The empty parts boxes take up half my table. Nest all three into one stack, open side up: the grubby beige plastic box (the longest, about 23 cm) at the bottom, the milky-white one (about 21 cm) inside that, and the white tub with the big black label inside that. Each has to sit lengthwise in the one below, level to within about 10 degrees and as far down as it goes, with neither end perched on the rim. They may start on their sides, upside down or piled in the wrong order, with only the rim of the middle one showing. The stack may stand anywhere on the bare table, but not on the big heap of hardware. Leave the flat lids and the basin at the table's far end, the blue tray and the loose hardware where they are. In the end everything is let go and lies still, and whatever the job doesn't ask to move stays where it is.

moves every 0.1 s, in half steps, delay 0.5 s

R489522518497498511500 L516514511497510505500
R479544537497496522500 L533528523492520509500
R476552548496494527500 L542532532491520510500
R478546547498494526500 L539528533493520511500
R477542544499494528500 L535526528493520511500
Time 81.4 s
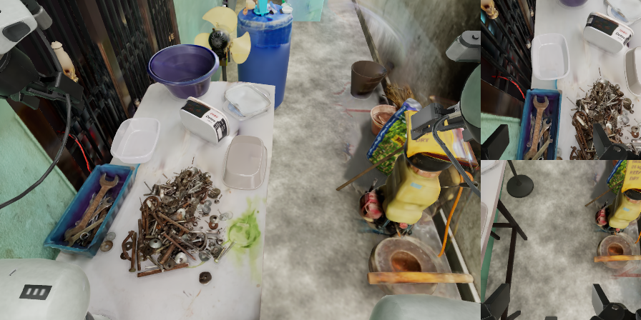C547 R596593348506589545600496493088e568542204 L415589365506588548600498492088e421543215

R479546543498494526500 L536530526492520509500
R477548546498494526500 L535528530493520511500
R475544546498494526500 L537528530493522511500
R477544544498494526500 L537528528493520511500
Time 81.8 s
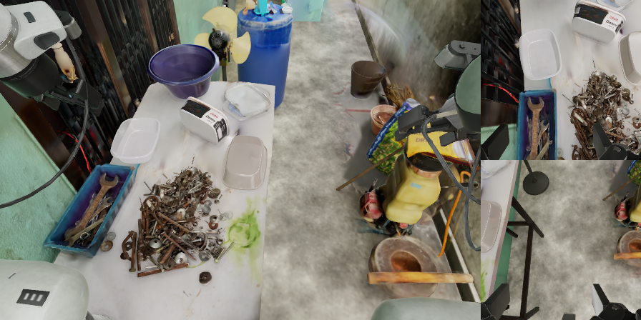C547 R592602356490590542599513495088e575535212 L422595370506590542597504477088e418537222

R477546546496494527500 L537528528491520511500
R477546546496494527500 L537528530491520511500
R480544547498494524500 L537528530492520509500
R478544547498494526500 L535528530492520509500
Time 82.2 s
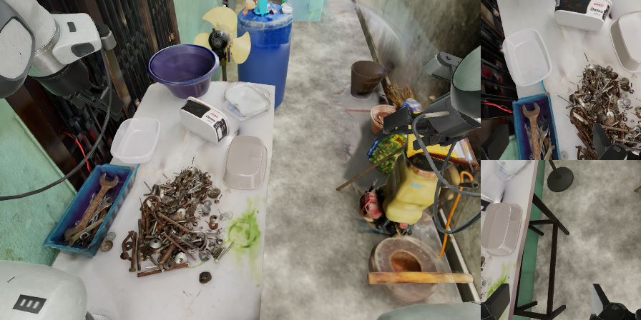C547 R587613364471587540595532499088e585527225 L430602375505593536592510462088e416529232

R477546546499496528500 L537530528493522511500
R481548544498496526500 L537528528493520511500
R479546545498494524500 L537528530493520511500
R476546548498494526500 L537528530491522511500
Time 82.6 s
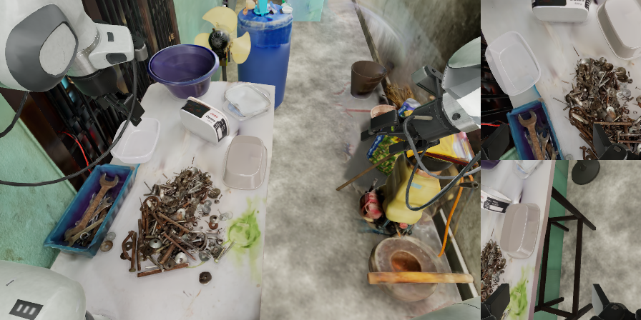C547 R582623373454581535587549501088e593522243 L438609381503595530584514448088e416523245

R482546548498494526500 L537528530493520511500
R480548549498494526500 L537530528493520511500
R479548549498494526500 L537528528493520511500
R480546547498496526500 L537528528491520510500
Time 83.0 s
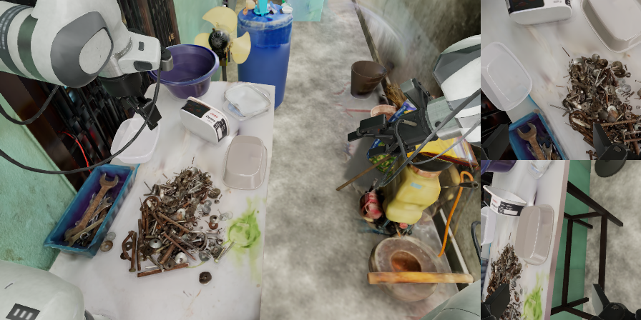C547 R576632381438571532576565503088e589520267 L446615386500597524574517434088e418519258

R481540544498496526500 L535528530491520510500
R482538546498494526500 L537528530491520511500
R479546545498494524500 L539528527493520511500
R476552542496494527500 L537532528493520511500
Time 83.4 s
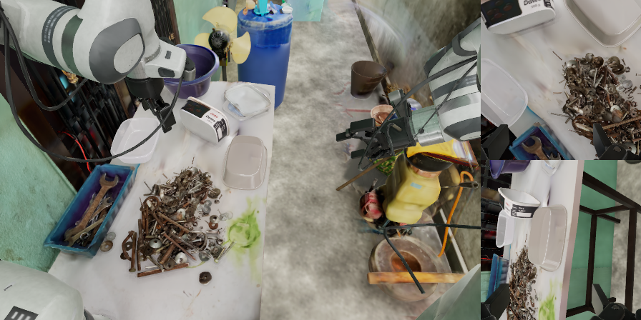C547 R572643391424559527562578504088e572525297 L454621392495598520561518423088e422517271

R475548540497496528500 L535534528491522511500
R480546536498496526500 L534532525491520511500
R475550527498496524500 L536532526493520511494
R467550520496494527500 L532534527493522511494
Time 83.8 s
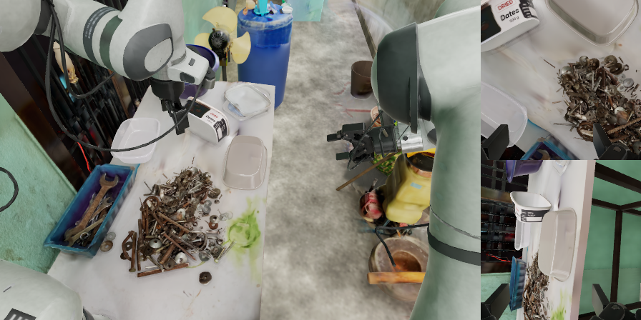C547 R567652399413544523546588504088e567541319 L462628397491599514547517413088e426518284

R468552517496494527500 L532534525493520511500
R471554514498494526500 L535536528491520511500
R470552510498494526500 L537536528491522511500
R471544508497496522500 L532534525491518511500
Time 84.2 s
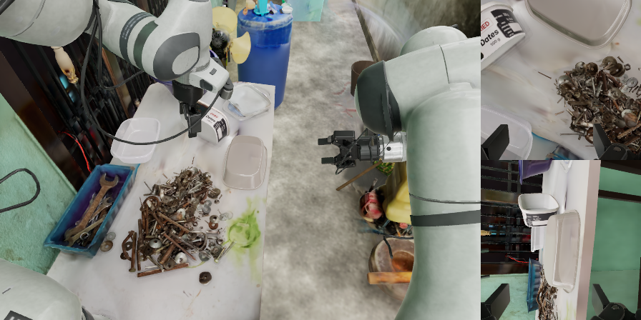C547 R562662405406528519529596503088e572558333 L469635402485598511531515406086e431520297

R481534506497498516500 L532538527491520511493
R489518506499498511500 L534536527491524511493
R491512505500498506500 L534532525492518509495
R495510504 L526526521494514508500
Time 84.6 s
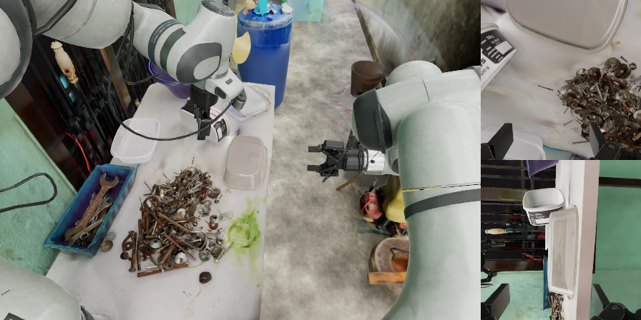C547 R554673407402509515510600502088e577573340 L476643407479597508514511402082e437525308

L519518519496514508500
R501496504 L518518515496512508500
L516516511497508505500
L512510511497506503500
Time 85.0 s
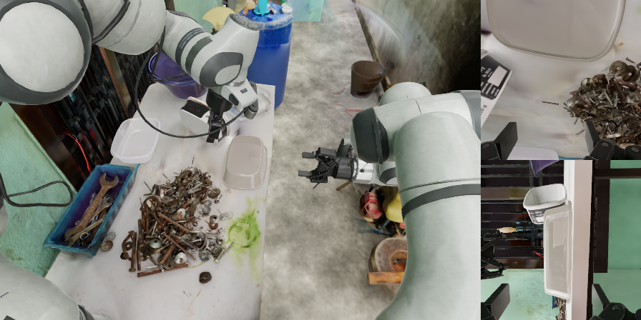C547 R551679408401501513501600501088e580583342 L483652412472596505499505400074e442532318

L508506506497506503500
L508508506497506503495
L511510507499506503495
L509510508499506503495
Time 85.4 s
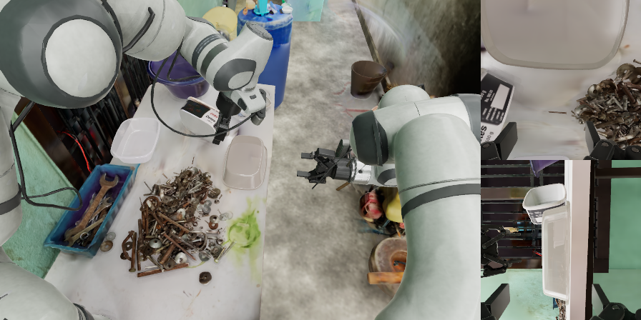C547 R551679408401500513500600501088e581584343 L487655415469595505490502401074e446536323

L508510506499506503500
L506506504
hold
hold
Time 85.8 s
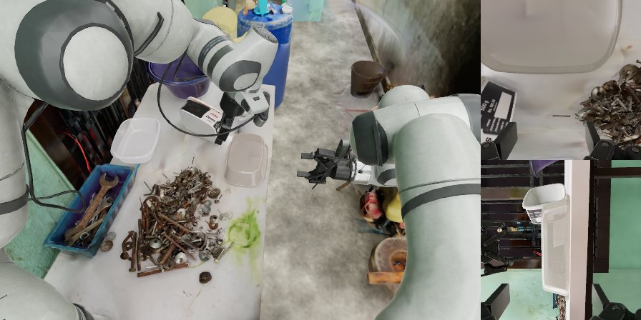C547 R551679408401500513500600500088e581584343 L489657416467594505486500401069e448539325

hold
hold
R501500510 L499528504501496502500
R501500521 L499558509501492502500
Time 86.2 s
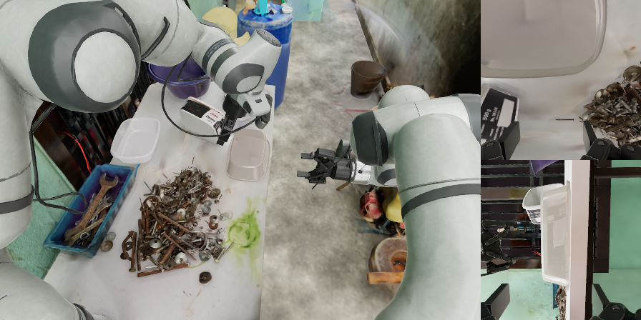C547 R551679408401500513500600500088e581584343 L490658417467594505483500401069e449541327

R501500521 L501560510502494499500
R501500521 L503554509
R500500525 L497550505502496499500
R500498519 L499542503
R501500515 L506542504
R501500516 L509530503
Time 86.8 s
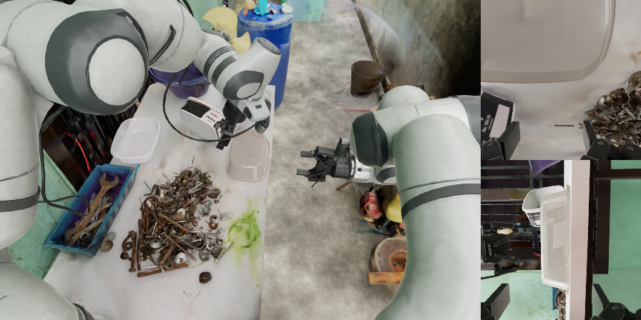C547 R550679411401501513501600500088e581586343 L490668418466594504487500401069e450544330

R502498518 L521528499
R500498513 L530524501
R501500504 L540504501
L539496497
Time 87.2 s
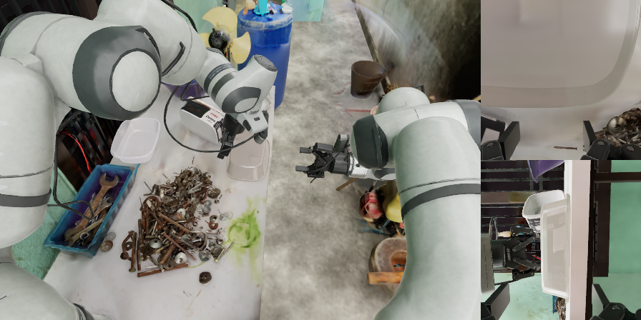C547 R550679415401501513501600500088e582588343 L489676419466594504489500401069e452550334

L531500498500498500500
L523502499
L521502499
L522500497500498500500
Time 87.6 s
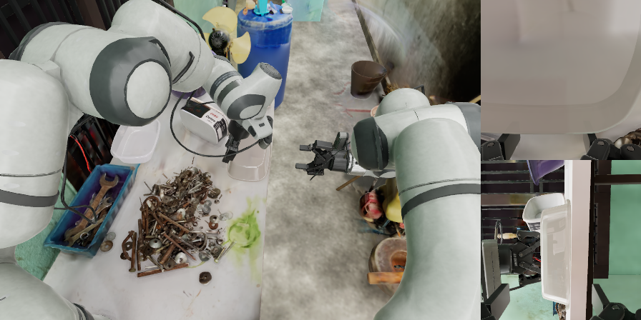C547 R551679417401501513501600500088e583589343 L495681419466594505488501401069e455553335

L520500497
L516502499
L510502499
L510500499
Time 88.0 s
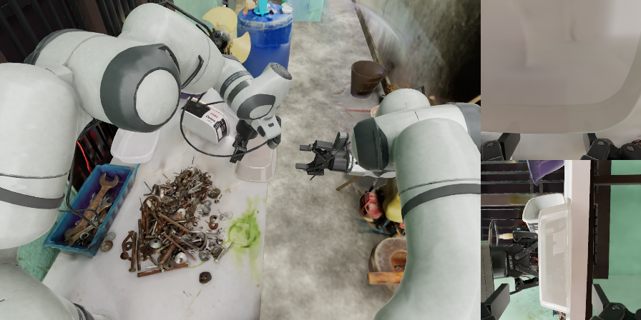C547 R551679418401500513501600500088e583589343 L500681418466594505489501401069e457555335

L514500497
L515500499
L510502499
hold
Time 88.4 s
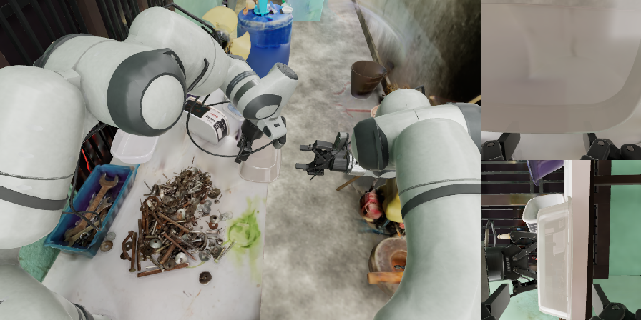C547 R551679418401500513500600500088e583589343 L504681418466594505489501401069e459557335

hold
hold
R480500503 L497472499502498493500
R460500505 L495442497504500486500
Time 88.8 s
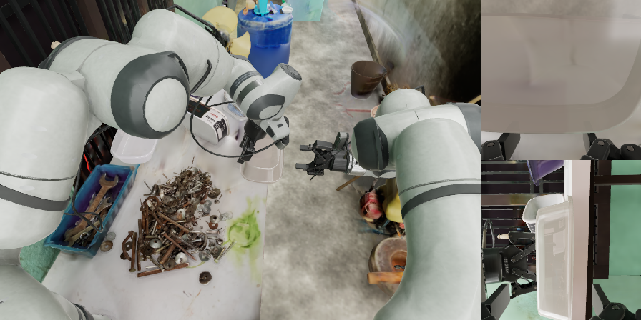C547 R551679418401500513500600500088e583589343 L506681418466594505489501401069e460558335

R461502504 L492442496504502486500
R468502504 L494450481503502489500
R476498504 L504456473504502486500
R476500504 L500450475504502488500
R473502503 L494444468503502489494
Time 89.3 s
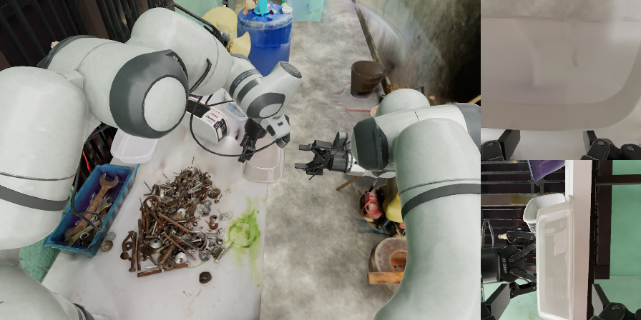C547 R547679418401499513500600500088e582588343 L506675419470595506490503401069e458554334

R476500504 L502454461502502487494
R476500504 L506450456504502486500
R482502502 L499442454504502488496
R488502502 L501446453502502487500
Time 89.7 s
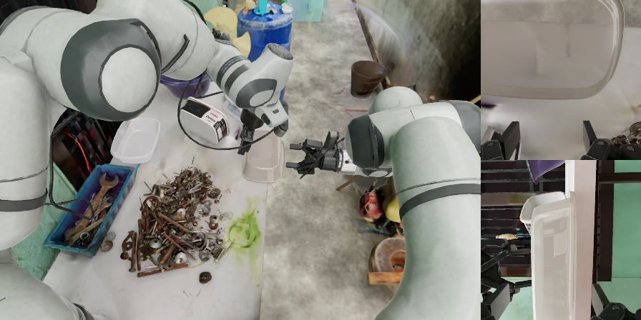C547 R541679419401500513500600500088e579587343 L505663415479597509489507401069e451543327

R492500501 L501448453502502487500
R496500501500500500460 L500446456504502486496
R496500501500500500460 L504444454504502486500
R498502501500500500460 L503446453504502486500
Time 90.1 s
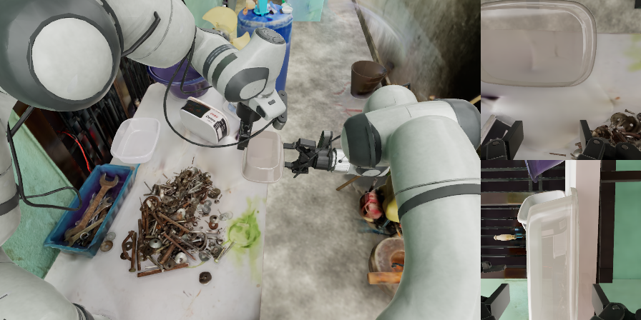C547 R536679419401500513500600500088e577587343 L506652407487599512489510401063e445533317

R500502500500500500460 L501448453504502488500
R500502500500500500460 L499446454504502488500
R503500501500500500460 L500448456502502487495
R501500502500500500460 L500470475501502491495
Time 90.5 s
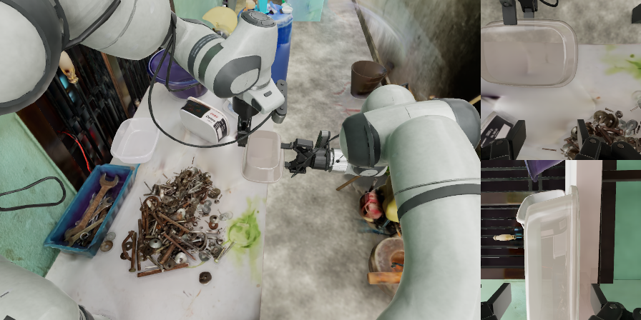C547 R535679419401500513500600500076e577586343 L507640398497599514489514402055e439525305

R500500500500500500460 L499476479502502493493
R500502500500500500460 L503476478502502493500
L501468472502502493500
L498474475503500495500
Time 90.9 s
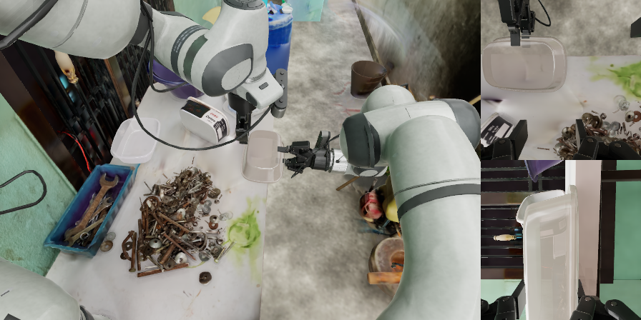C547 R535679419401500513500600500053e577587343 L508628389506598516489517402054e435520292

L501484483
L501488489501500496500
L501488489
L498490488501502497500
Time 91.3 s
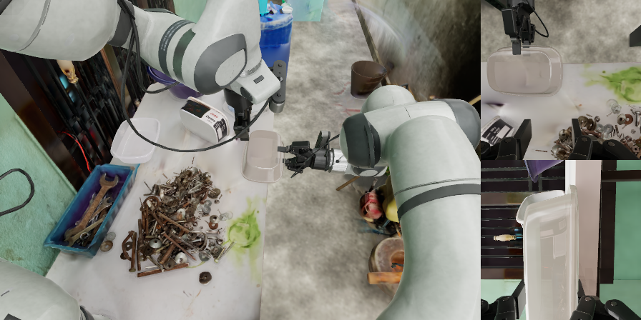C547 R535679420401500513500600500053e577587343 L508622385511598518489519402047e432518284

L498490488
L500490487501500496500
L499490490
L498494494
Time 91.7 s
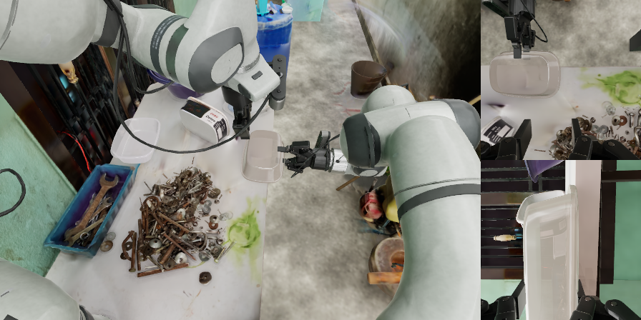C547 R535679420401500513500600500053e577587343 L508619382514597518490520403047e430517279

hold
hold
hold
R491468497499500496490
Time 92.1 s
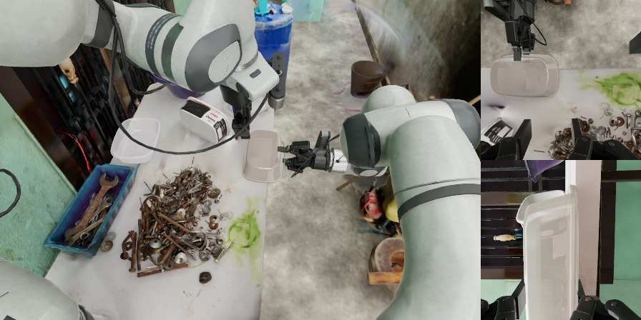C547 R535679420401500513500600500053e577587343 L508617380516597519490520403047e429517277

R482438496499500492490
R475414487498502488490
R473416477496502489490
R475420464497502491490
R477418461499500490490
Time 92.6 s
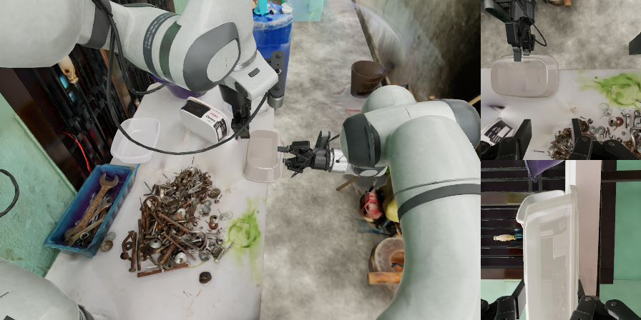C547 R535678420401500513500600500053e576582342 L508617380516597519490521403047e429517276

R477418463499500490490
R478426467497502492490
R485452475
R492468482499502496490
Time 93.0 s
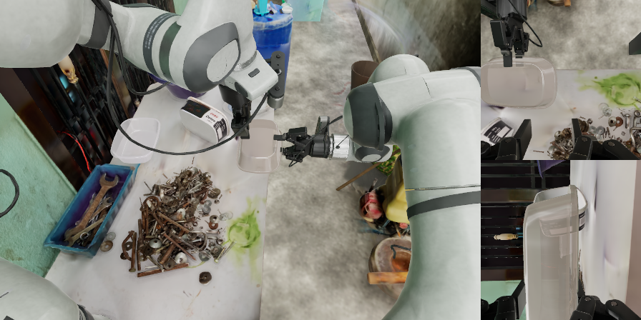C547 R530661416401507513507600499053e572564336 L508617380516597519490520403047e429517276

R497488492455506504490
R499494496409512512490
R500498500399514515490
R500498500399514513490
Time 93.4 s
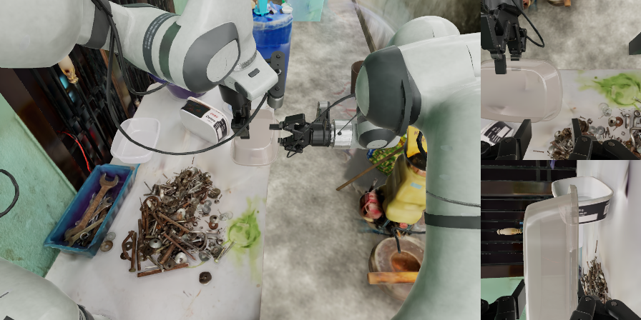C547 R525645410402513513513599499053e569549327 L508617380516597519490521403047e429517276

R500496500399514513490
R498494501399516513490
R500494500399516515490
R500496500399516515490
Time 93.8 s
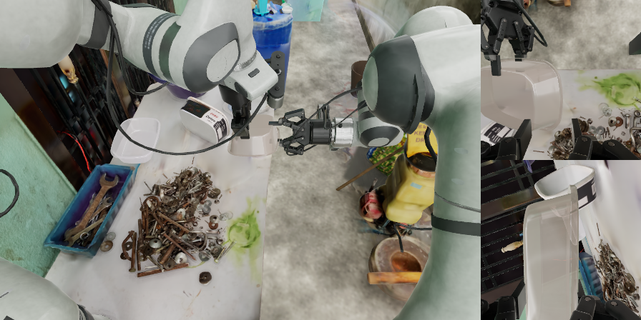C547 R525644409402514513505585448053e569546325 L508617380516597519490521403047e429517276

R500496500399514515490
R498496501401514512490
R498496501399514513490
R500496500399516513490
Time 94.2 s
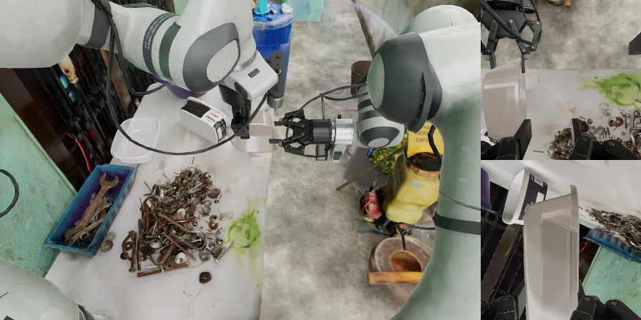C547 R525644409402514513491525404053e570545324 L508617380516597519490521403047e429517276

R499496498399516515490
R499494498399514515490
R497494499399514515490
R501496502399514513490
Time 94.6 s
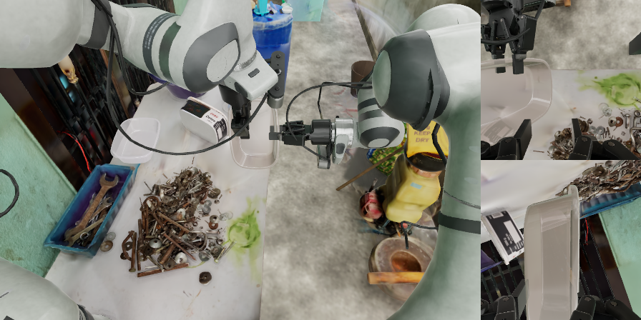C547 R525644409402514513482450415053e572544324 L508617380516597519490521403047e429517276

R500496500441508507490
R500496500486502503490
hold
hold
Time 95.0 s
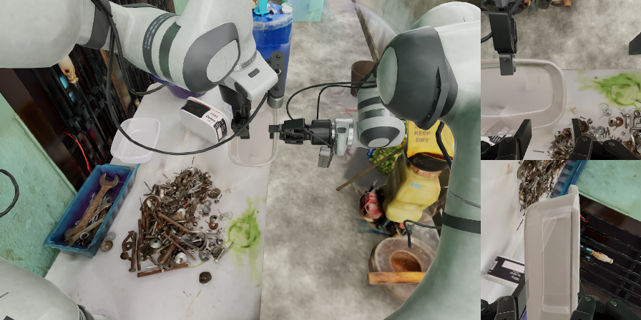C547 R525644409402513513484404476053e572543323 L508617380516597519490521403047e429517276

hold
hold
hold
hold
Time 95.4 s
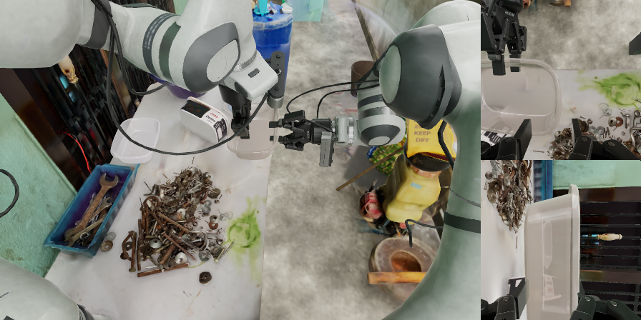C547 R525644409402514513486401501053e573543323 L508617380516597519490521403047e429517276

hold
hold
hold
hold
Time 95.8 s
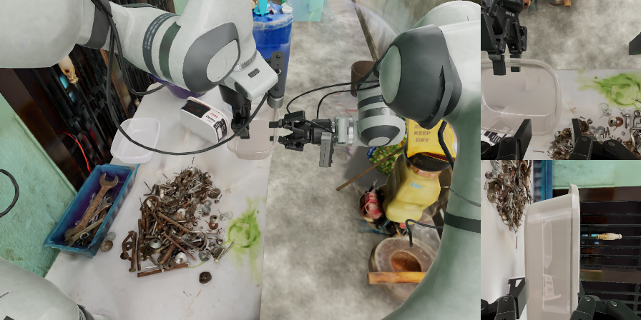C547 R525644409402514513486401501053e573543323 L508617380516597519490521403047e429517277

L506530504
L509560508502500499500
L510554509
L510548509
L507544508502498499500
L509546508
L508540510
L505526509
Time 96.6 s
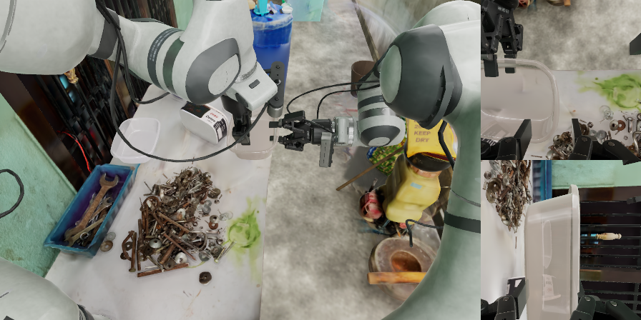C547 R525643409402513513487401501053e573543323 L509626381517597519490521403047e431517280

L507530508
L504522507
L504516507
L504512505
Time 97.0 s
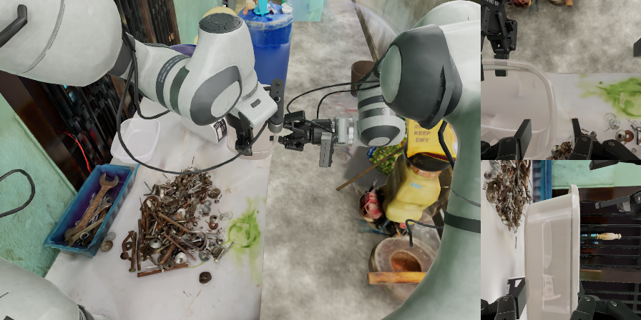C547 R525643409402513513487401501053e573543323 L511634382517596520490522403047e433518286

L506518504
L504516507
L502510506
L504510505
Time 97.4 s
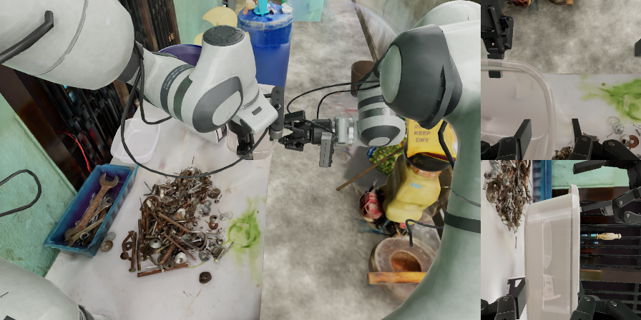C547 R525643409402513513487401501053e573543323 L511638383517596520490522403047e435519290

L504514505
L504510505500500500460
L503504503500500500460
L501498504500500500460
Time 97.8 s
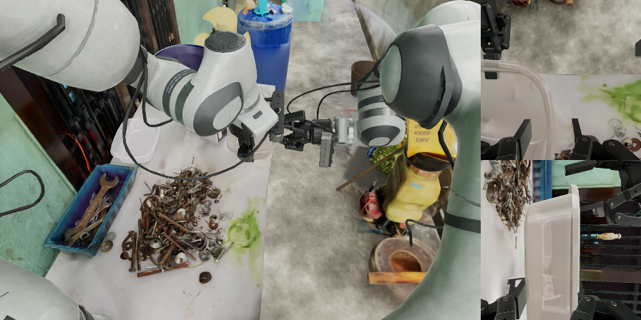C547 R525643409402513513487401501053e573543323 L512641383517596520490522403047e435520292

L501500502500500500467
L500500500500500500477
L500500500500500500486
L500500500500500500488
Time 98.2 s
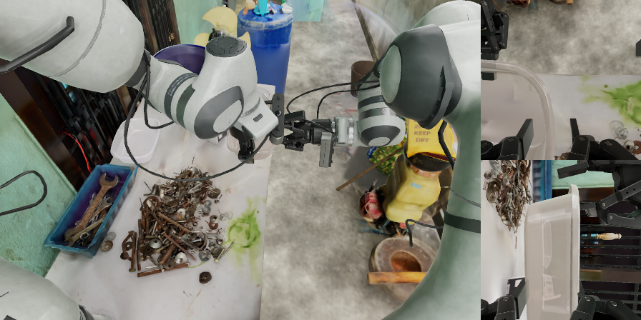C547 R525643409402513513487401501053e573543323 L512643384517596520490522403033e436520293

L500500500500500500488
R500500500499500498536 L500500500500500500488
R502500499499500498536
R504500501500500500536
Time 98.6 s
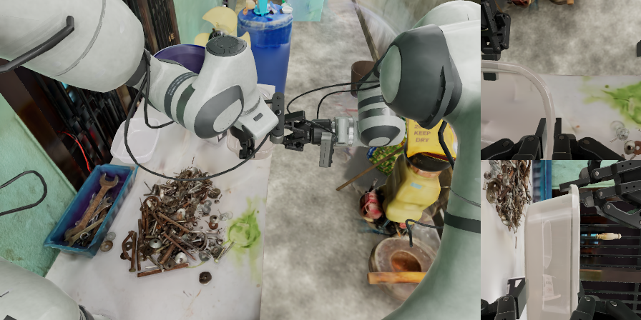C547 R525643409402513513487401501053e573543323 L512643384517596520490522403012e436520293

R508500497500500500528
R536498494500500500518
R561494492500500500509
R556490492
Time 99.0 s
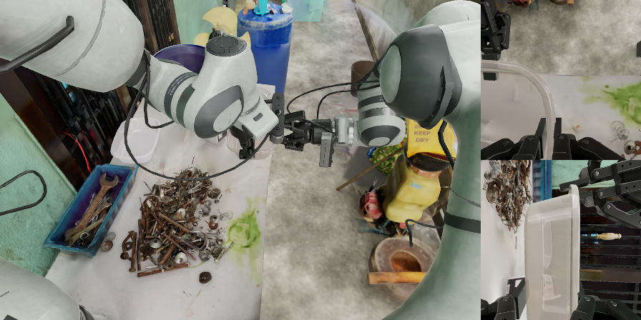C547 R525643409402514513486401501061e573543323 L512643384517596520490522403012e436520293

R552494497498496501500 L485510505501514502490
R551500502500494500500 L468520513501526504490
R553498506 L467522513501522502490
R560500509499494503500 L474518511503522501490
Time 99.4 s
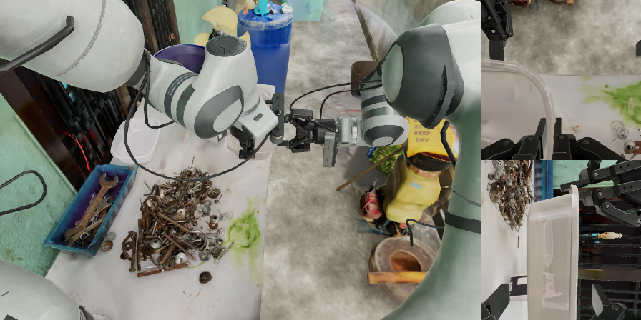C547 R532643409402514514486401501088e575543322 L512643384517596520490522403011e436520294

R558504514498490501500 L475518506503526503490
R556504521498490501500 L470518510501522504490
R561504518499492503500 L469520515501522504490
R563502517499492503500 L475520513501526502490
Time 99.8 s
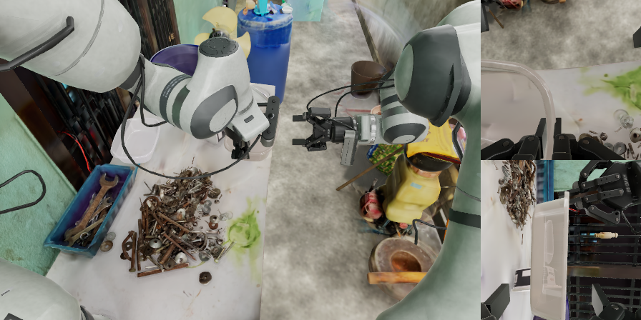C547 R543641409402513512487401501088e580545324 L507646386518597519477523405011e435520295

R559502520498492501500 L473520513503524501490
R563504519499492503500 L468528519503526503490
R561504520499490503500 L466534524503530503490
R546502516498492501500 L476526523501522502490
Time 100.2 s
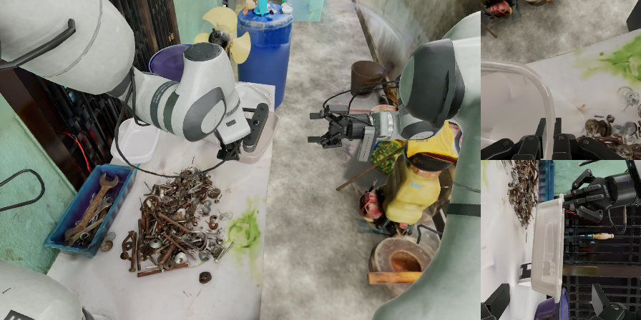C547 R555642412401512507488401501088e586551328 L501650388518597517459523412011e435521297

R531502511 L476528529501522502490
R520502508500496500500 L477534531502532506490
R515502506 L477532527501520504490
R511502503 L477532531501520502490
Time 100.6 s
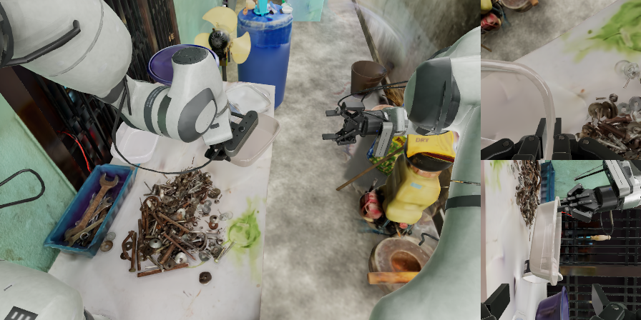C547 R568642416401511501489401501088e592559332 L495655391519597515441523422011e434522301

L479528526503528503490
L475528527501520502490
L482528523501514502490
L496522512501514502490
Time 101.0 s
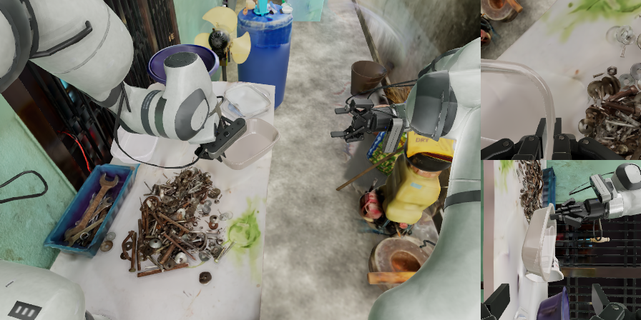C547 R573642418401511499489401501088e596564333 L489662397519597513429522433011e434525308

L490524514501512502490
L489518512501508502490
L497516505
L502514499
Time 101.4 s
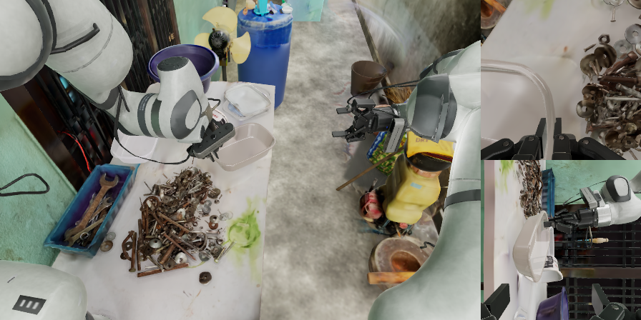C547 R573642418401511498489401501088e597565334 L485667402519598511419522446011e433528316

L501518502
L499516503
L499510503
L501510502
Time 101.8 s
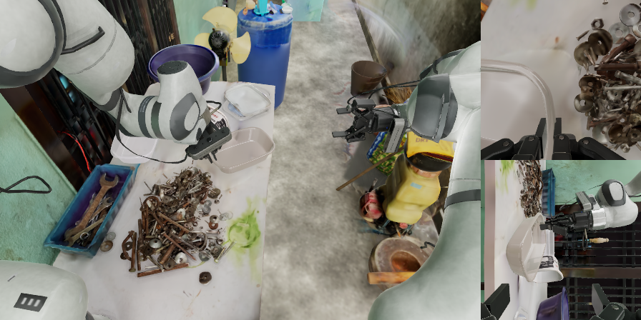C547 R573642418401511498489401501088e597565334 L483671403518598510415521451011e432530319

L501512502
L501512502500502500520
L501506502500502500520
L500502500500500500520
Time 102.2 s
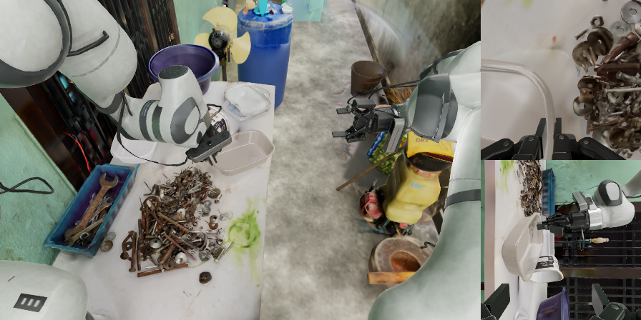C547 R573642418401511498489401501088e597565334 L483674403518598510415521451011e432532321

L500502500500500500511
hold
hold
hold
